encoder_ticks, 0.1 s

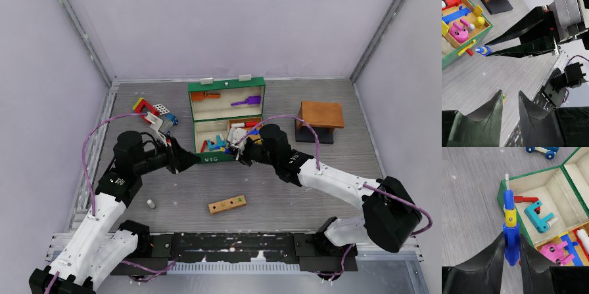R joints 43 78 45 10 -22 -24, 270 6 178, 38 85 -36, 92 -31 24, 16. L joints -18 44 39 -12 41 -25, 208 109 259, 49 -84 -24, -62 -53 59, 17. Camera -159 17 955, 50 2 -87, 0 -100 -2
2533,2940,2557,2167,1800,1772,16,1842,2547,2492,1912,2509,1759,17

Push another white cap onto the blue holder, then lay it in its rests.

2533,2940,2557,2167,1798,1772,0,1868,2455,2512,1639,2412,1828,33
